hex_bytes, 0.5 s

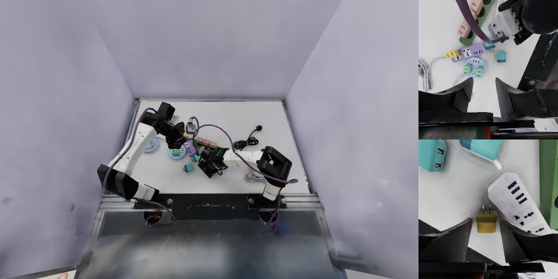R 21 921 342, -25 94 23, 68 0 73, 59. L -153 729 422, 47 87 15, 23 4 -97, 52. Camera 944, 0 86 52, 100 0 0

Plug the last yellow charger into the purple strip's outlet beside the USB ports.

7F780D8037FF7F67FDCD880080080080080080065A
